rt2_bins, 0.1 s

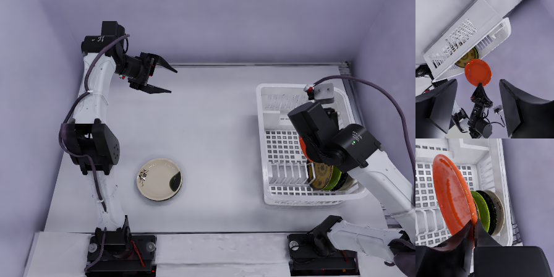R 240 -270 292, 74 -38 -55, -15 -90 42, 5. L 434 159 286, 23 -69 -69, 76 -32 57, 55. Camera -161 48 968, 50 -1 -87, -1 -100 0

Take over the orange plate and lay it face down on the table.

0 131 137 136 128 122 132 255 128 128 128 128 128 128 102
